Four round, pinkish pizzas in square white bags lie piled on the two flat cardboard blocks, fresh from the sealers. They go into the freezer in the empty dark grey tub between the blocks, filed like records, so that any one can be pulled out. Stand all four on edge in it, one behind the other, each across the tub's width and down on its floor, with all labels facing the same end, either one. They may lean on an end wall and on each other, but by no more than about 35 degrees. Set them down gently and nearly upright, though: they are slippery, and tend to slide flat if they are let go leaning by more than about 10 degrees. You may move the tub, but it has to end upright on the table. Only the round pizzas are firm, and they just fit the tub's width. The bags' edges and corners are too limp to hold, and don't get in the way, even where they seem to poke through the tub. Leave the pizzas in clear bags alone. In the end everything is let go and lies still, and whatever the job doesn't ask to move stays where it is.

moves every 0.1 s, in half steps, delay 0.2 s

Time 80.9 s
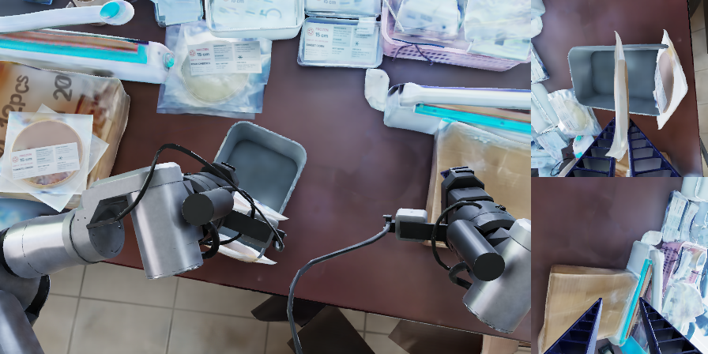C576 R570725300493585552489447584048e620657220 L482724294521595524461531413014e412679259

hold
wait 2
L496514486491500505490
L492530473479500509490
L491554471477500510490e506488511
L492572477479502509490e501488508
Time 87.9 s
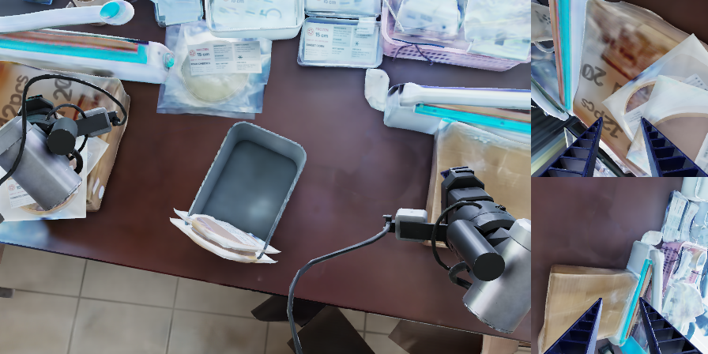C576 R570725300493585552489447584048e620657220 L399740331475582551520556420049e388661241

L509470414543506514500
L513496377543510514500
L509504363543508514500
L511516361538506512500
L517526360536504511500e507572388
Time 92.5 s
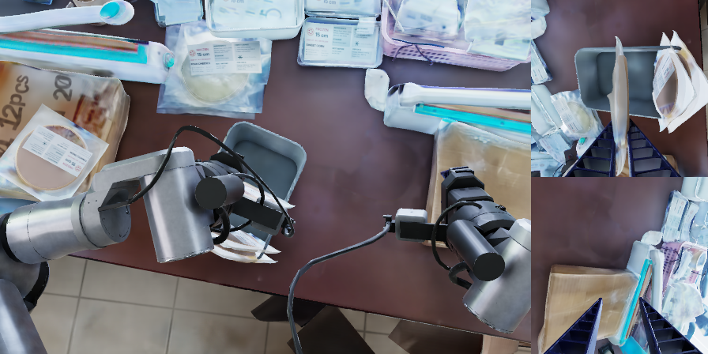C576 R570725300494585552489447584048e620657220 L485724299521595524461531413014e414674263

hold
hold
hold
L495512491492500501490
L487522480486500504490
L482540476485500506490
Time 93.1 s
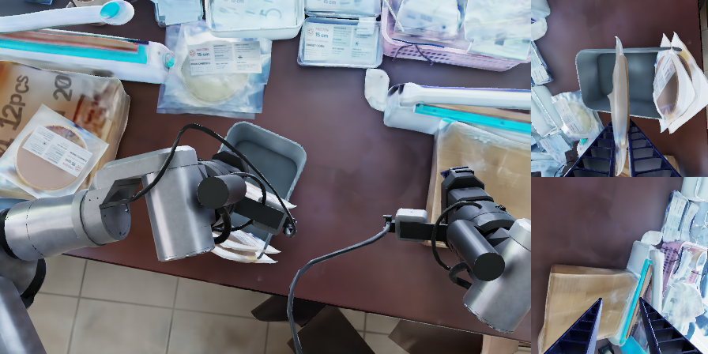C576 R570725300494585552489447584048e620657220 L485725298520595523461529413015e413673263

L484552474485502508490e494490501
L488560476487502506490e494492501
L485560484491500505490
L490556485493500505490
L494548489
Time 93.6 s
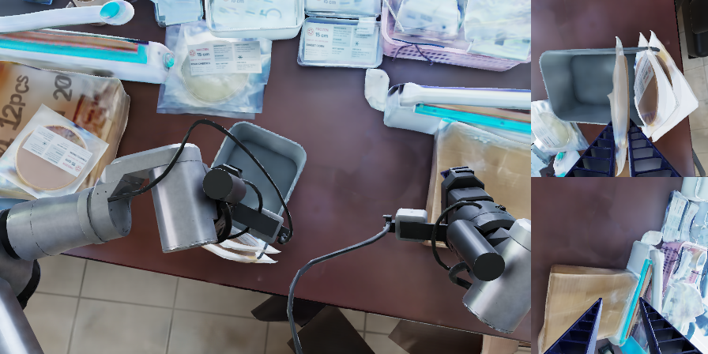C576 R570725300494585552489447584048e620657220 L481737293515598511459516410015e413673263

L497536492
L497528492
L499518496
L500514498
L500508498
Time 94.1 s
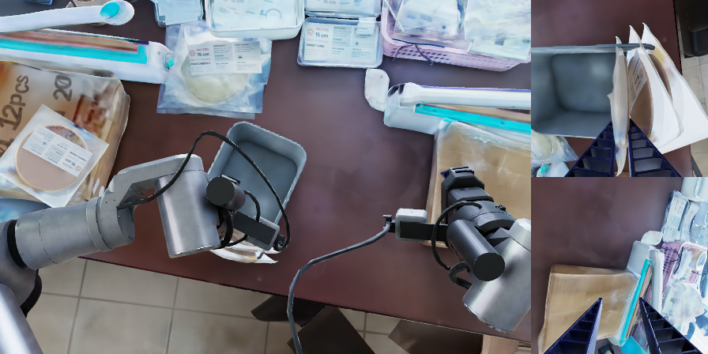C576 R570725300494585552489447584048e620657220 L480746291514599510459515410015e412677261

L499504496
hold
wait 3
L500502498498500500514
L500500498498500500507
hold
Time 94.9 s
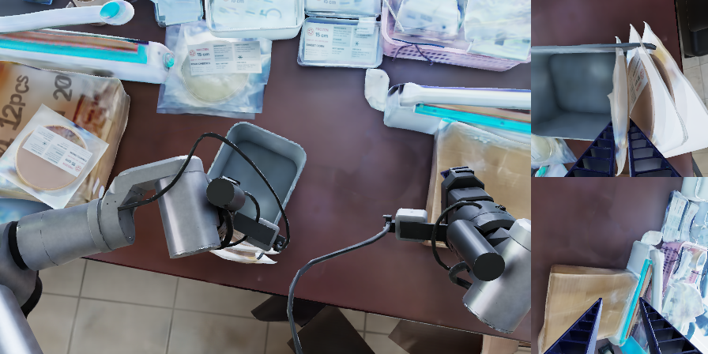C576 R570725300494585552489447584048e620657220 L480747291514599509459514410017e412677260

hold
L500492498
L497484496
L493470493
L491460491
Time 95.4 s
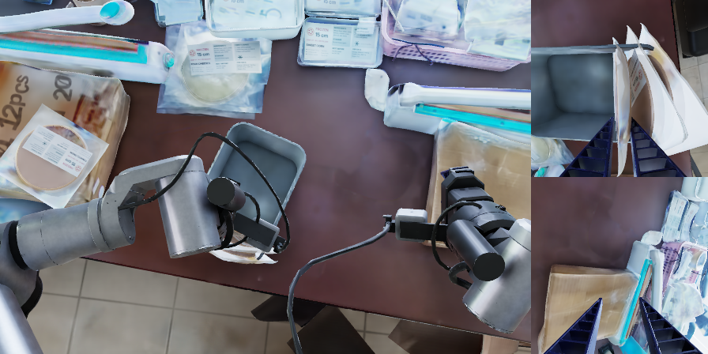C576 R570725300494585552489447584048e620657220 L480745289514599508459513410021e412675261

L491448493
L491442495e483458511
L465452509506490501500e470452501
L439464522511480504500
L412484532511474506529
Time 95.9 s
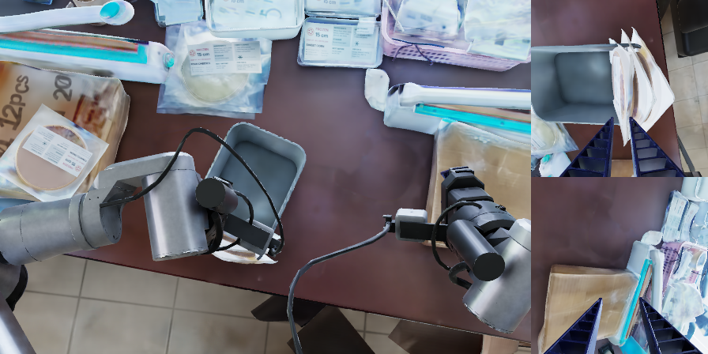C576 R570725300494585552489447584048e620657220 L475734289513599510461515409021e407669260

L397498538511472508529
L387506544513470508516
L389506543513470506500
L385508542513470508500
L383506544513470508500
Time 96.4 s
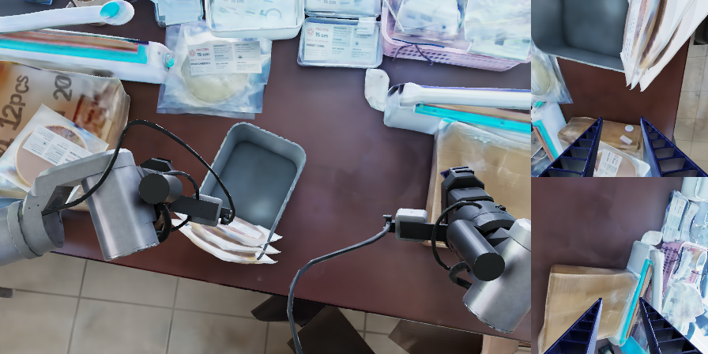C576 R570725300494585552489447584048e620657220 L450733298503597523484523404049e395660251

L385504544513470506500
L384502546515470506500
L385502542515470506500
L387500540515470506500
L402500535513474506500
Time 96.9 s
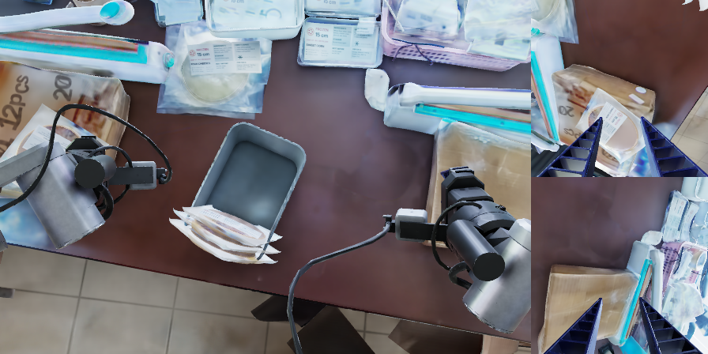C576 R570725300494585552489447584048e620657220 L420734310490593535507536407049e387652242

L416498531511478506500e494500485
L435498524510484502500
L450498520508486501500
L471498509504492501500
L491498505
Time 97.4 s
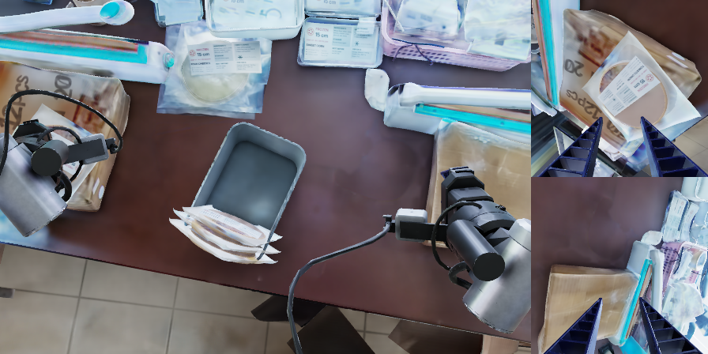C576 R570725300494585552489447584048e620657220 L401734317479589541522545413049e385650238

hold
L498496502
L498496502
L498496502
hold
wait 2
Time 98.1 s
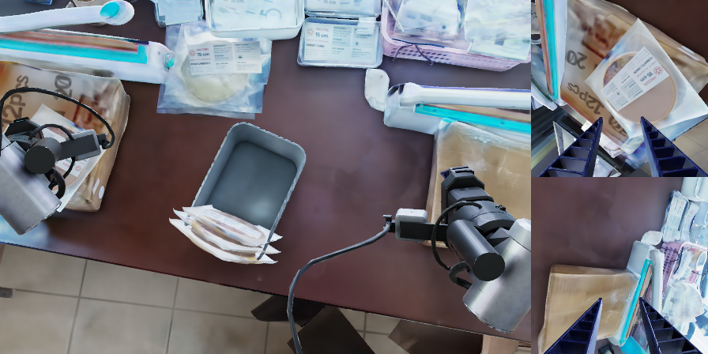C576 R570725300494585552489447584048e620657220 L399734317479589541523546414049e386652239

hold
L504508526
L508514551504500501500
L513526583507500503500
L516534603507500503500
L515542597509500503500
L509544586509500503500
L503542546
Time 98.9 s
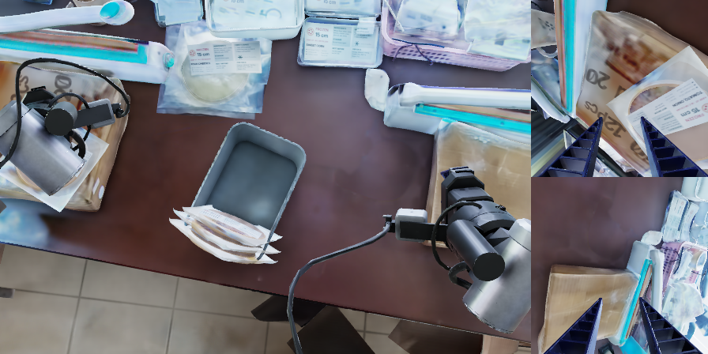C576 R570725300494585552489447584048e620657220 L403740339477585547521552417049e393664248

L496532517
L492518487
L497506470
L495498452
L493500440
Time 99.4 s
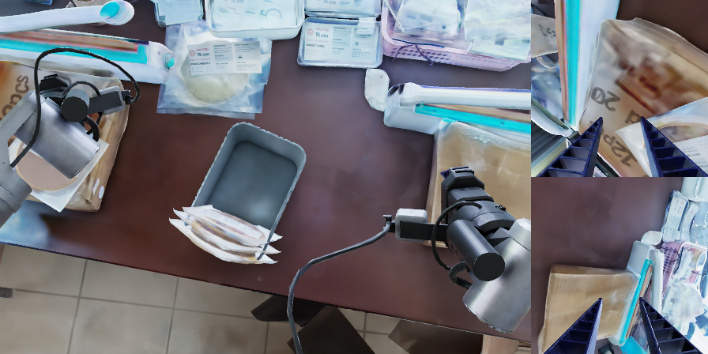C576 R570725300494585552489447584048e620657220 L403747341477584549521553418049e396669250

L494502448
L498504460
L501478467509502503500e477490467
L506452471517502507500e472482460
L509454442532504511500
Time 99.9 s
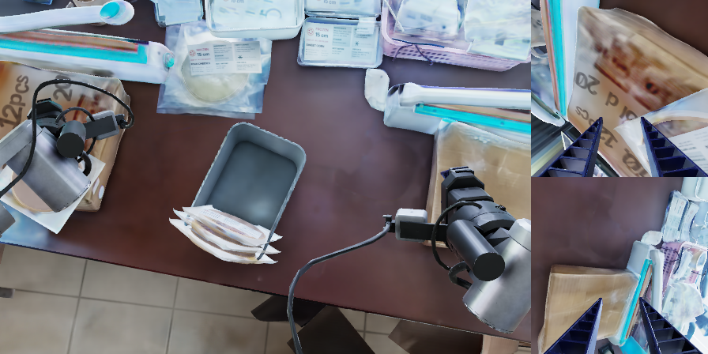C576 R570725300494585552489447584048e620657220 L401744331476583551520556420049e390666241

L509468414545506513500
L511496375543508514500
L507502363543508514500
L509516361538506512500
L515526362536504511500e514562382
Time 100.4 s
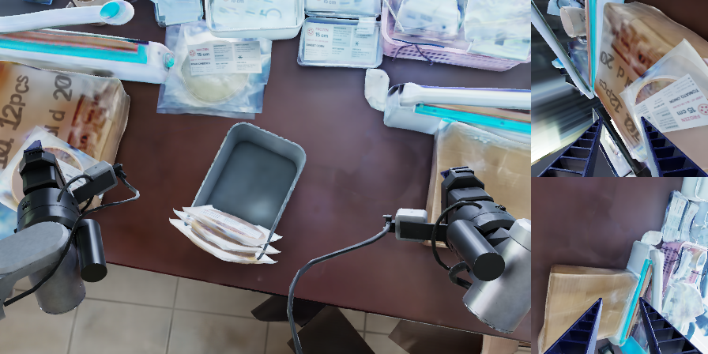C576 R570725300494585552489447584048e620657220 L402735309470550581507586450049e384668219

L515546388530502510500e531578398
L509566412526500508500e544582420
L497570456517500507500
L490566489511500506500
L494536503507500505500
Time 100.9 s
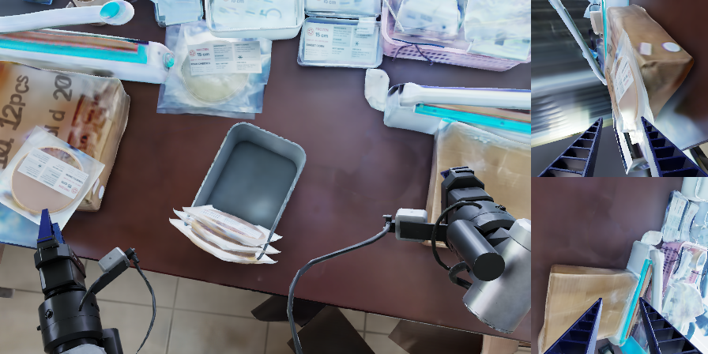C576 R570725300494585552489447584048e620657220 L405745289469527591501596472049e389680202

L498514500
hold
hold
hold
L499500518
